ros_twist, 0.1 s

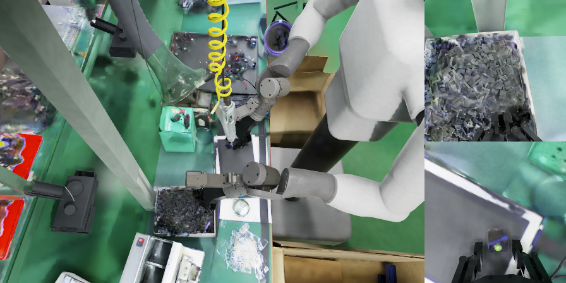R 322 9 16, 43 31 -85, 60 -80 1, 38. L 422 232 61, 65 4 -76, 8 -100 1, 7. Camera 364 460 893, 3 -46 -89, -100 -7 0

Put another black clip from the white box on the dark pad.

right_twist: {linear: {x: 0.000, y: 0.000, z: 0.000}, angular: {x: 0.00, y: 0.00, z: 0.00}}
right_gripper: {position: 0.038}
left_twist: {linear: {x: 0.005, y: -0.006, z: 0.008}, angular: {x: -0.01, y: -0.03, z: 0.02}}
left_gripper: {position: 0.000}
